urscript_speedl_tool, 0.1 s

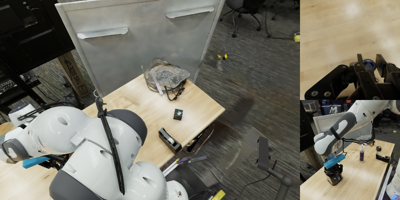R -418 822 157, 19 89 -42, -92 2 -38, 24. Camera 946, 0 84 54, 100 0 0

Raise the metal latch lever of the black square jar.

speedl(in_tool([0.000, 0.000, 0.000, 0.00, 0.00, 0.00]), a=5)
rq_move(255)
